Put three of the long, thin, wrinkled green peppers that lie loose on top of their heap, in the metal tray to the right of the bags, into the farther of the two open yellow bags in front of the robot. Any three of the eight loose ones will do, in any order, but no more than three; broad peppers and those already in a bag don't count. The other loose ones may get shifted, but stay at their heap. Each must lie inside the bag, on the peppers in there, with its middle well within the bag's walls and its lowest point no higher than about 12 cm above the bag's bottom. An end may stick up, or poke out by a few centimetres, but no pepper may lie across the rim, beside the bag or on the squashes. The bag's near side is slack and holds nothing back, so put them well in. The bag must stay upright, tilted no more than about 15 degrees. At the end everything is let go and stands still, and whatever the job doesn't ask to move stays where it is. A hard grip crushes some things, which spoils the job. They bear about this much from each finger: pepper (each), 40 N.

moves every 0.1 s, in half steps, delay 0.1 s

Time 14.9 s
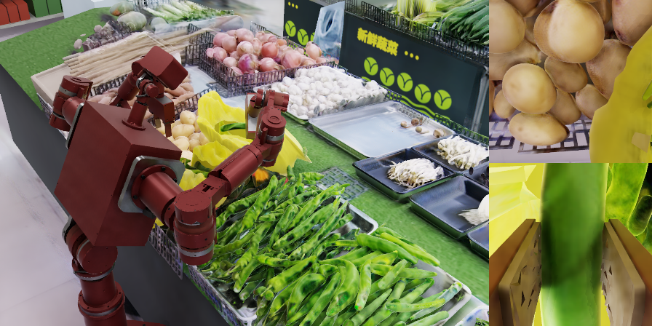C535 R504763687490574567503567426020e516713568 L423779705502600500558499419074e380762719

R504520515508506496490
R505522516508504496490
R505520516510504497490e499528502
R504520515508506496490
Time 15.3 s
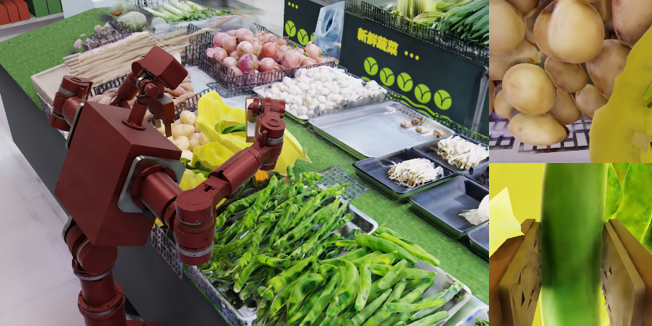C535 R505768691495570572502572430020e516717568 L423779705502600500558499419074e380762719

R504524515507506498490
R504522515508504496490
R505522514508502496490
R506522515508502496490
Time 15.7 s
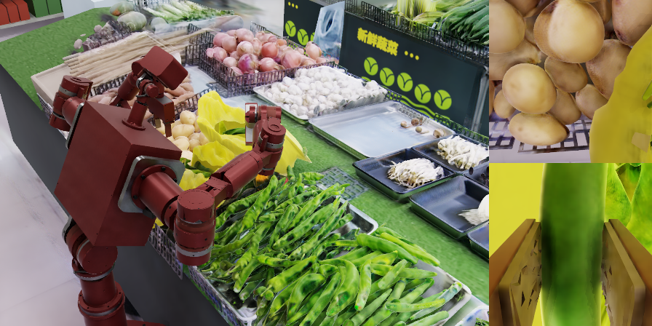C535 R506772694499565576501576435020e515721568 L423779705502600500558499419074e380762719

R505524514510504497490
R503524512510502497490e496534499
R506522512508500496490e494534501
R506524512508502496490
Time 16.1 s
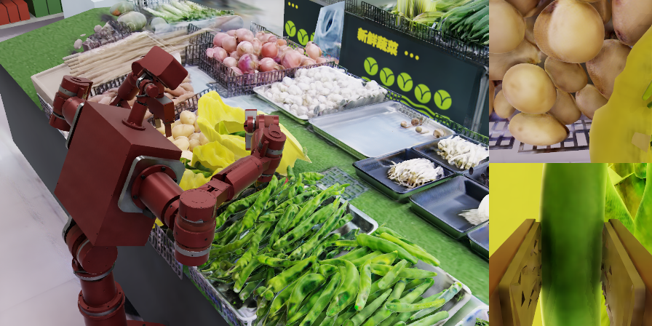C535 R507777697502560580502580440020e514727568 L423779705502600500558499419074e380762719

R503524512508502496490
R504524511508502496490
R504522511508502496490
R504524511508500496490
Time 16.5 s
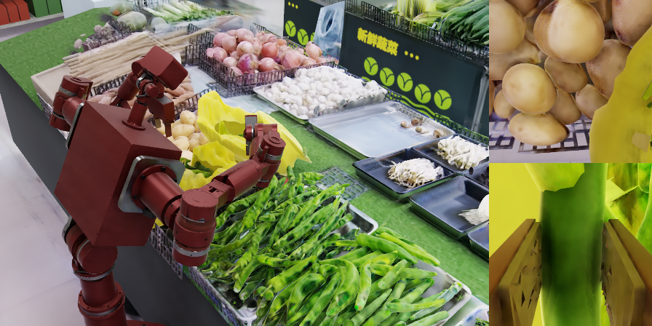C535 R508782700505554584504584445020e513732569 L423779705502600500558499419074e380762719

R501522508508500496490e492534497
R499520504507500498490
R500520503
R500518500
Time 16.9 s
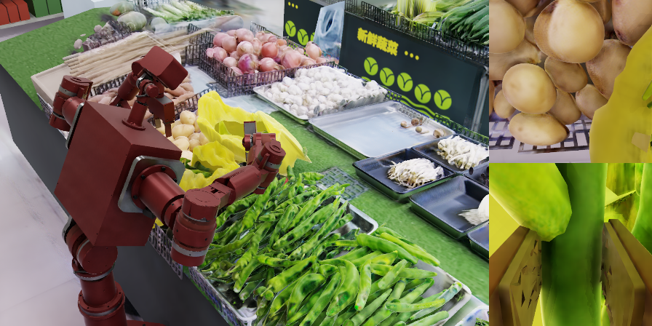C535 R508787702506550587507586450020e511737569 L423779705502600500558499419074e380762719

R500510500500502500526
R500502500500502500526
R500500500500500500507
hold
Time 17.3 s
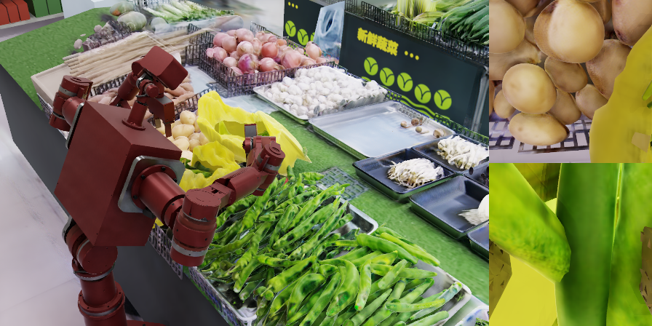C535 R509789702507550586506586450045e510737569 L423779705502600500558499419074e380762719

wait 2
R494460485486502495500
R489420472473504490500
R489408462472502484500
R486414452473502490500
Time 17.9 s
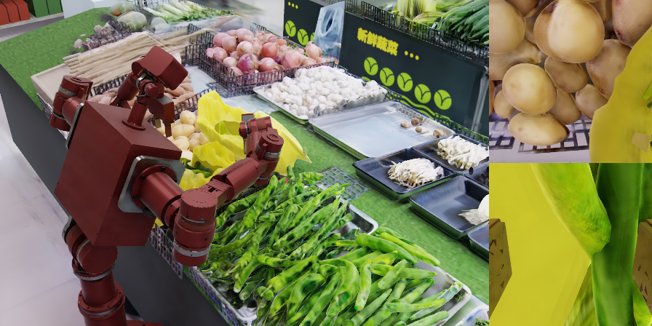C535 R507778697511560579509579439045e512728569 L423779705502600500558499419074e380762719

R483424440479498495500e529448484
R478430429485494496500e547462470
R480440423488488499500
R480446420488484499500
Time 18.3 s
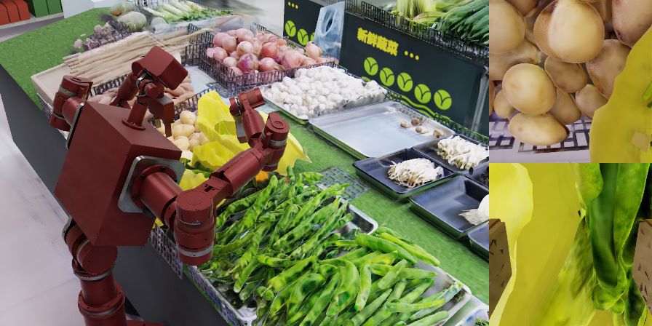C535 R501763684511571570515568429045e518715566 L423779705502600500558499419074e380762719

R485444419486480495500
R490444420485478494500
R496450428484478491500
R500454436482476487500
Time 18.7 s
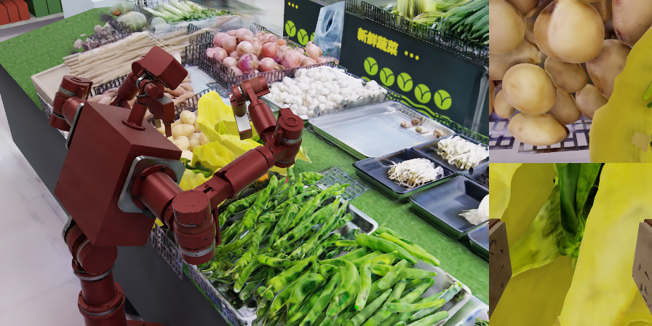C535 R499752666504578563528559425045e527706558 L423779705502600500558499419074e380762719

R504458438481476486500
R507460440482478487500
R510460440482478487500
R513458440481476486500
